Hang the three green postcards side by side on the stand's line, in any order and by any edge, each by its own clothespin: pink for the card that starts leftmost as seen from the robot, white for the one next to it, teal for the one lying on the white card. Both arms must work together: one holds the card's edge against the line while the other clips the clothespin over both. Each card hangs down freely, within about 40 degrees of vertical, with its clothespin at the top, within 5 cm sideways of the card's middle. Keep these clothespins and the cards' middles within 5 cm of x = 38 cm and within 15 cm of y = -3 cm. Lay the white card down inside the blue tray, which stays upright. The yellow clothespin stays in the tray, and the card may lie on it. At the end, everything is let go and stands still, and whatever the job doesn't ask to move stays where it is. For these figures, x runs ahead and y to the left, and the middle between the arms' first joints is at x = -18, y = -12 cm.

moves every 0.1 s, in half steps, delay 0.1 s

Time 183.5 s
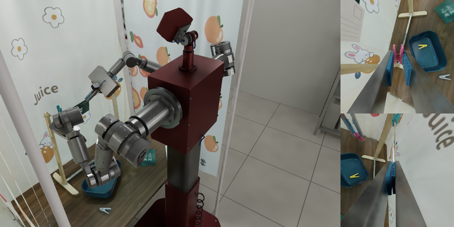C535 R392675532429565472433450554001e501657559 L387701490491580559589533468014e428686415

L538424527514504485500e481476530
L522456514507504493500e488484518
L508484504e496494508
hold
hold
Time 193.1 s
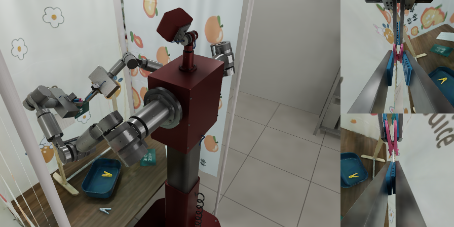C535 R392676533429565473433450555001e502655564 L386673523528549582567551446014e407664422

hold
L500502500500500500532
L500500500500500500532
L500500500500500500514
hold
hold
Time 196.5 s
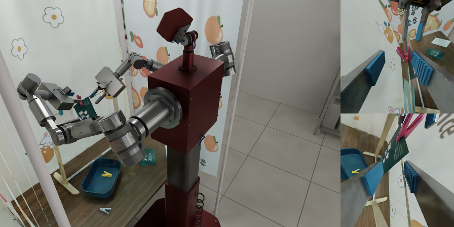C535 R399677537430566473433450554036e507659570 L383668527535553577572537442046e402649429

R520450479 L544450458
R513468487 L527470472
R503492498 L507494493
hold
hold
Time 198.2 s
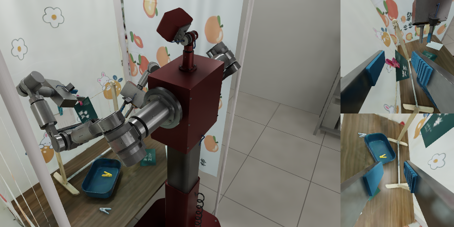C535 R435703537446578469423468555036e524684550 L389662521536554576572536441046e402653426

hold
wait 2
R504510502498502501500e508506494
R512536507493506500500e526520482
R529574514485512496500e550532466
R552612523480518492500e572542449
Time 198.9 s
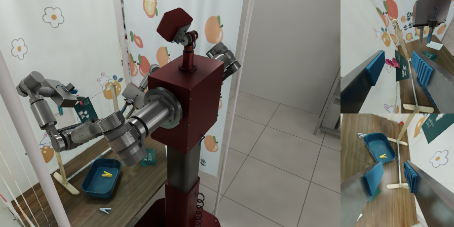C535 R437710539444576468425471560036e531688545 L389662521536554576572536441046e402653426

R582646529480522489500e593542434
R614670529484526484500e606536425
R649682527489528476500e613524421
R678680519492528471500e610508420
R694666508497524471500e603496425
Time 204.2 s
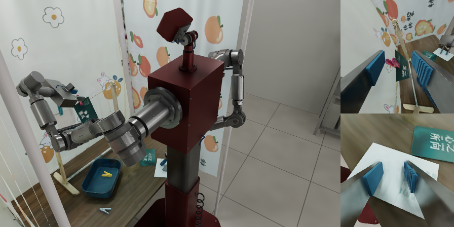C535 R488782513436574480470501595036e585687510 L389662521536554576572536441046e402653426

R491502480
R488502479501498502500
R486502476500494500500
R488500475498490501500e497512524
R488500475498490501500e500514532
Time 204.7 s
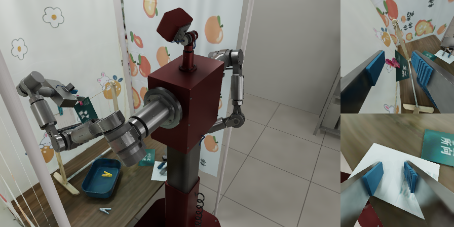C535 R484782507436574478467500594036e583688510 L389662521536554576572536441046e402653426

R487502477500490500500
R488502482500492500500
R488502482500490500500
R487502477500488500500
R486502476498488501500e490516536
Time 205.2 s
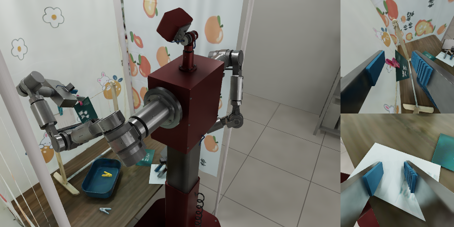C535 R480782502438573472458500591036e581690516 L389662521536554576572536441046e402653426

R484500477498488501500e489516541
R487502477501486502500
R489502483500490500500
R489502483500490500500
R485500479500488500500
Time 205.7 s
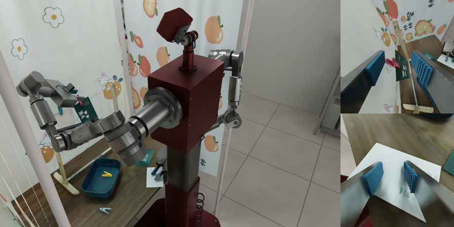C535 R476782496440572465450500586036e577693522 L389662521536554576572536441046e402653426

R486502476500486500500e478512535
R486502476498486501500e477512537
R488502479500486500500
R493500486500492500500
R493500486500492500500
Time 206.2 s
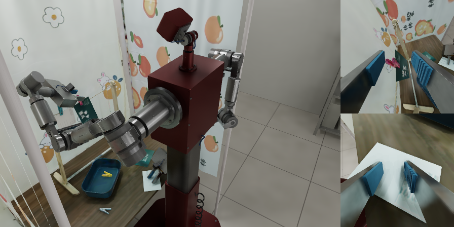C535 R473782490444572459440500580036e571695528 L389662521536554576572536441046e402653426

R490502478500490500500
R489502473498488501500e472506526
R489500473498488501500e471506529
R490502478500488500500
R487500477500488500500
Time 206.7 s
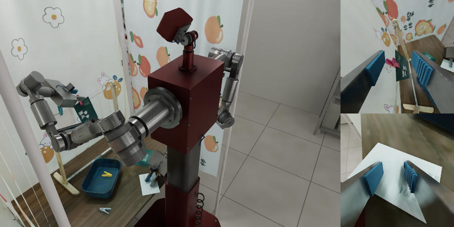C535 R469782484448571452432500574036e565696532 L389662521536554576572536441046e402653426

R490500475498488501500
R490500475498490501500
R489502473498490501500
R491502472498488501500e462498516
R491502472500488500500e462496519
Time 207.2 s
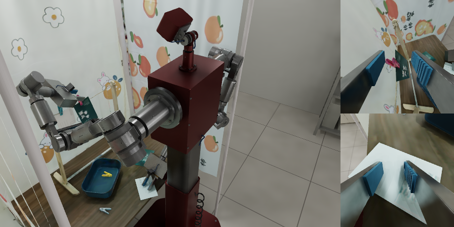C535 R467782477452569446425499566036e557696534 L389662521536554576572536441046e402653426

R491500477500488500500
R497500488500494500500
hold
hold
hold
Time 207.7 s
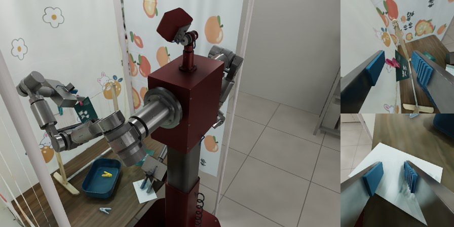C535 R466782474455569444422500562036e553695536 L389662521536554576572536441046e402653426

R502482499
R502462499
R499446498
R499438498
R500464500
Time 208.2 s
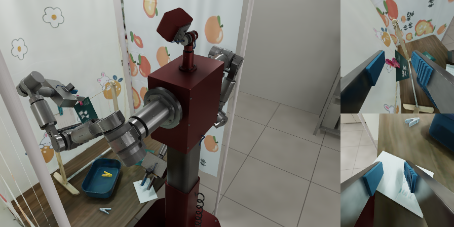C535 R466772473456570444422500562036e556696536 L389662521536554576572536441046e402653426

R502496499
R501504497
hold
hold
hold
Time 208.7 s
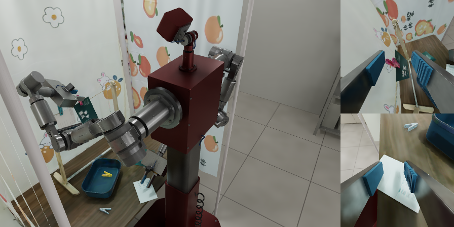C535 R466771473456570444422500562036e558696536 L389662521536554576572536441046e402653426

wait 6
R497500507e500500500
R487502521503502501500e497500502
R477502540506504501500e494500502
R466500560507506503500e492500503
R459500579508508504500e491500504
R458500594509508503500e488500503
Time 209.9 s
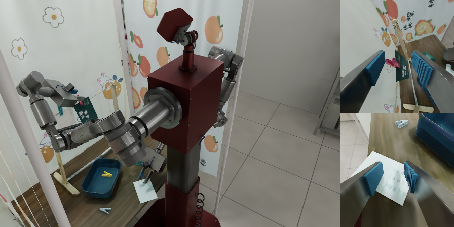C535 R460772486452572449424496565036e556696536 L389662521536554576572536441046e402653426

R459500603511508502500e483500504
R462500608510510500500e482498502
R469502611507510500500e482498502
R480504608506510498500e481498504
R488504603503510498500e481498501
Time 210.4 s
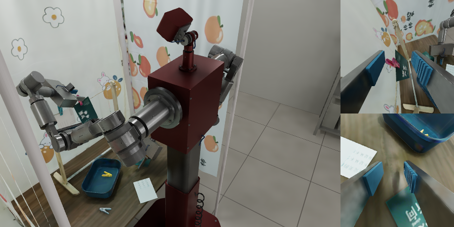C535 R451772515448575460430489571036e552696537 L389662521536554576572536441046e402653426

R495504593502506499500e480498499
R502506581499506498500e480498499
R509506566496506498500e479498497
R514506553493504497500e481496496
R516504538492502498500e479496495
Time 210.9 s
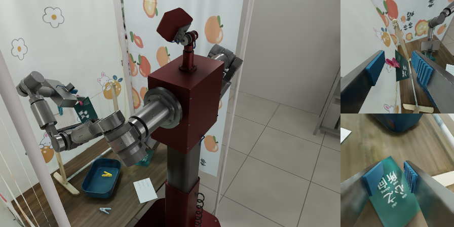C535 R452774535447576461433491574036e547695536 L389662521536554576572536441046e402653426

R516502523490502500500e481496494
R515502511488500501500e482496495
R514502503489498502500e482496495
R512500497489500502500e486496493
R509498492489500502500e487496495
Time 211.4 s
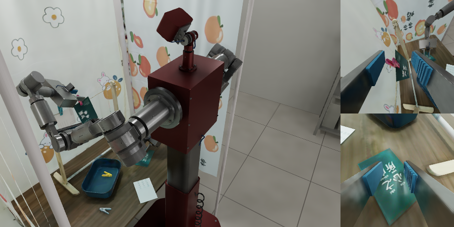C535 R456775538447571454433498574036e542694535 L389662521536554576572536441046e402653426

R506496491491498504500e489496498
R504498492492498503500e492498498
R501498494e496498498
Re501500497
hold
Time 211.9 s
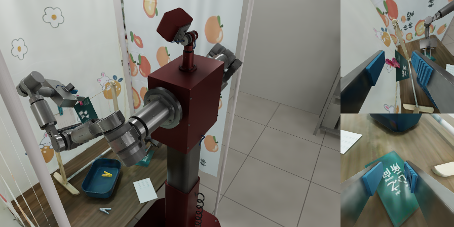C535 R457774536446568450432500574036e540694535 L389662521536554576572536441046e402654426

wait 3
L507498495e502506499
L527490486e507518495
L550482473e513532491
L561482461e517540489
L562486456e518540488
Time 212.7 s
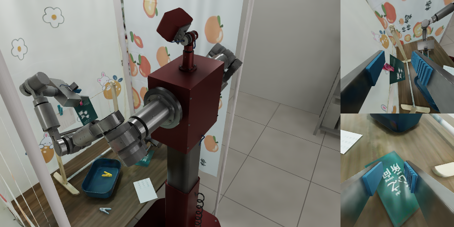C535 R457774536446568450432500574036e540694535 L398658516536553577572536441046e404658424

L554490458e517534489
L534496472e512522492
L512500489e505508497
hold
hold
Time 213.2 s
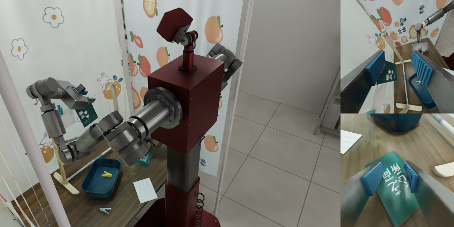C535 R457774536446568450432500574036e540694535 L405657510535554577572537441046e407665422

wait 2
L501504502e502504499
L503516505500496493500e507514495
L506532513500492486500e515528487
L511550519500488478500e524540481
L515566521499484474500e532550476
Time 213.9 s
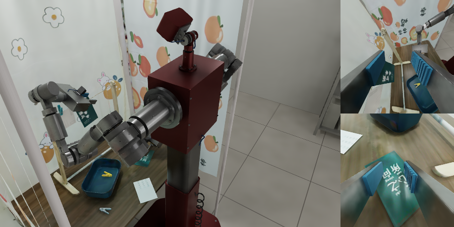C535 R457774536446568450432500574036e540694535 L407663512537550579579529445046e411670419

L520580523497482468500e542558469
L525594522497478463500e552564462
L530604519497476461500e563568454
L538614513497472456500e573568448
L546620507495470453500e583564441
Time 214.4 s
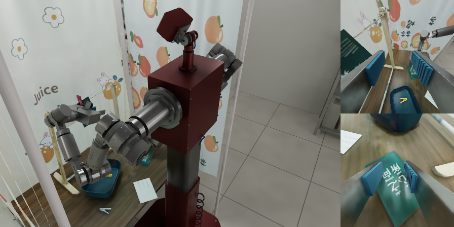C535 R457774536446568450432500574036e540694535 L413687518534539586593498464046e426685409

L554626497495468453500e591558435
L561626487493466451500e600550430
L570624474492464450500e606538425
L576620465493464451500e608526421
L582614454493464451500e611514422
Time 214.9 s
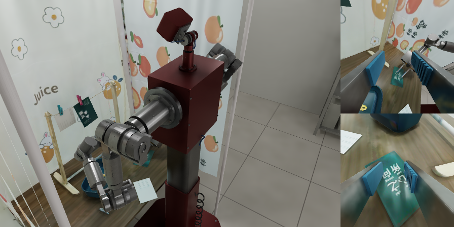C535 R457774536446568450432500574036e540694535 L429719514521531593589454496046e451696391

L587604443492462452500e611500422
L589594435490462454500e608488424
L590582429491464458500e603478427
L587570426490464461500e596468432
L585558423490466463500e588460437
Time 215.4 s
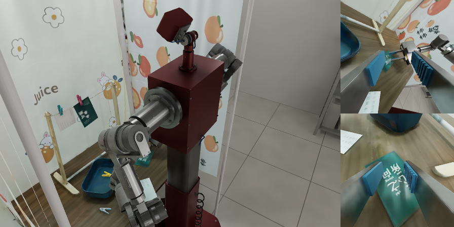C535 R457774536446568450432500574036e540694535 L451743497501534594558423527046e478694372

L581544423492468467500e580456443
L573534426491470470500e571454452
L563526433491472472500e559454459
L554518441493476478500e548458465
L545510452494482485500e537464472
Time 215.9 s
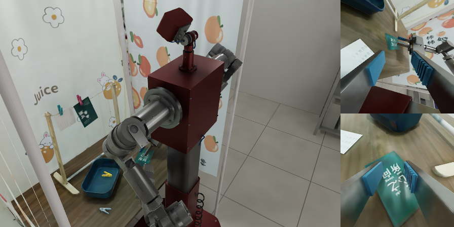C535 R457774536446568450432500574036e540694535 L468751479486543589527415545046e495683360

L531506464495486489500e526474482
L517504479498492494500e514484488
L507502493e500496493
hold
hold
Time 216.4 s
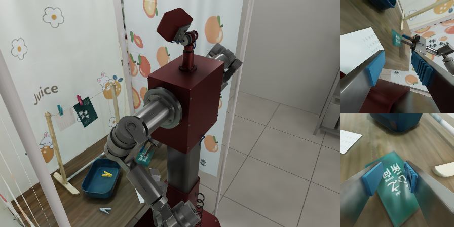C535 R457774536446568450432500574036e540694535 L473752474482545588519414548046e499679356

hold
hold
L501506497499498498500e508498504
L502526492495488493500e515498511
L503548483493478490500e522500521
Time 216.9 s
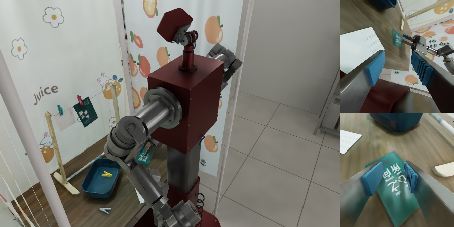C535 R457774536446568450432500574036e540694535 L474754473481546587517415549046e501679358

L510564476495468482500e527502530
L517570469493462483500e530502537
L527566465493460483500e534500542
L535558462496460481500e533498545
L538546464500462486500e532498546
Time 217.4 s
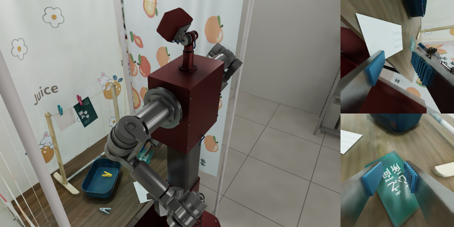C535 R457774536446568450432500574036e540694535 L479772464462556574483417554046e508679367

L540532470501466487500e528498544
L539518479502472489500e523496537
L530510484503478493500e516498530
L520504491502488496500e509498520
L506500498e505498507
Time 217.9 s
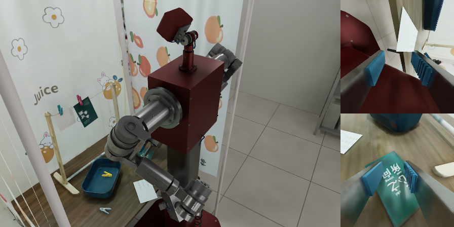C535 R457774536446568450432500574036e540694535 L488778458451559564464419547046e514678375

hold
hold
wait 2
L494506509500500500495
L490514517500500500495
L486516519
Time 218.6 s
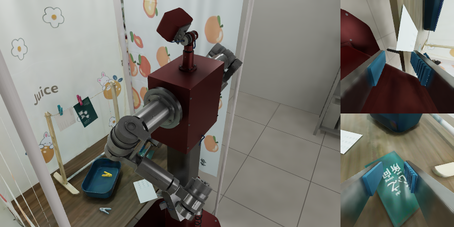C535 R457774536446568450432500574036e540694535 L487778460451558564465419547042e513679377

L484516518
L484516518
L490510514e477520506
L490510514500500500494e473522504
L487514516500500500494
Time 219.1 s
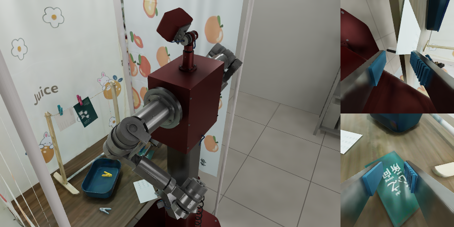C535 R457774536446568450432500574036e540694535 L484782464451559564464419546039e509683382

L484516518
L485516517
L485516520
L489510515
L495502506500500500476e482512502
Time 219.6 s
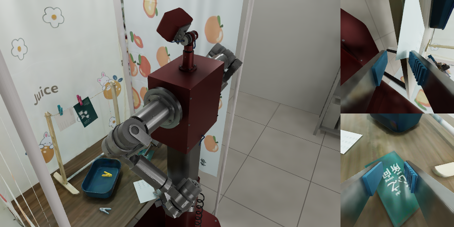C535 R457774536446568450432500574036e540694535 L480786469451558564465419547037e505687385

L498500501500500500476e486508497
L500502500500500500490
L500502500500500500495
L500500500500500500495
hold
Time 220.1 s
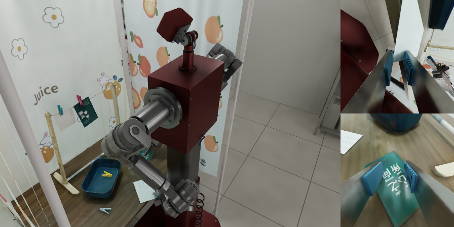C535 R457774536446568450432500574036e540694535 L480785469450558564465419546018e504688385

L502496499500500500504
L500490500
L500480500500500500490
L498468501
L499460503499498498493
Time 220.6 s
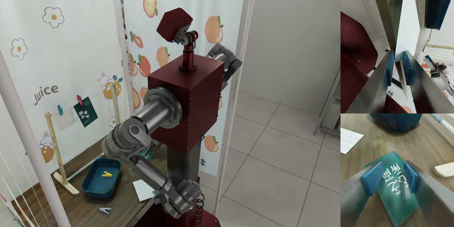C535 R457774536446568450432500574036e540694535 L479781470450557565466418546013e506686382

L499454503499498498495e517480464
L496444508501500497494e517478464
L490438514502500499495
L489434515502498499492
L488432518501498497495
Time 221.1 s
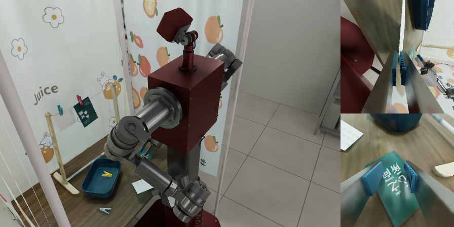C535 R457774536446568450432500574036e540694535 L477766473450558564466418547002e513679376

L494462509
L500492500e497500492
Le489510491
hold
hold
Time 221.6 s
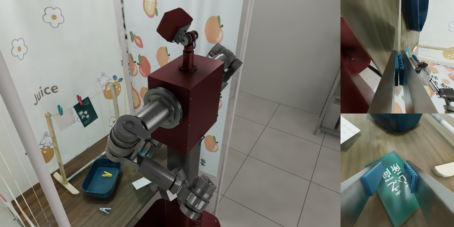C535 R457774536446568450432500574036e540694535 L476761473450559563463419546001e516675375

hold
L493496505502504503499e494504495
L473484514509510506499e480512485
L449470525516520513499e461522471
L432456532521532517499e442530462
L423444533521540520499e425534454
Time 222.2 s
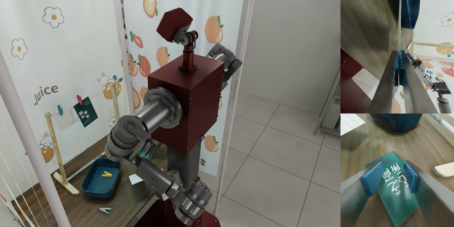C535 R457774536446568450432500574036e540694535 L467755478456547576477412541001e509679370

L424440527516546523499e411534452
L430442518508550526499e400532452
L433448505501550526499e395524456
L435456493494546526499e390518459
L435468483486542529499e400510467
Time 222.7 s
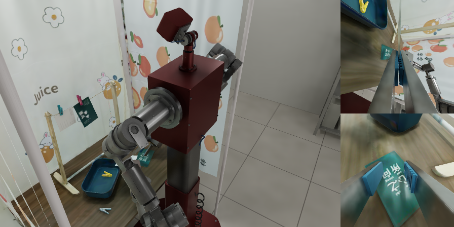C535 R457774536446568450432500574036e540694535 L449741482485536592513408538001e486686359

L442476479484532523499e417502477
L450482481485520517499e437498482
L469490487491512511499e462498490
L488496496496504505499e485498496
hold
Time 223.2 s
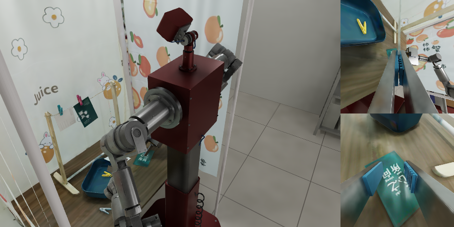C535 R457774536446568450432500574036e540694535 L438737478495544589532416544001e471686354

hold
hold
hold
L499500503e496502501
L492502510497500495499e493510514
L482504520492500491499e493520532
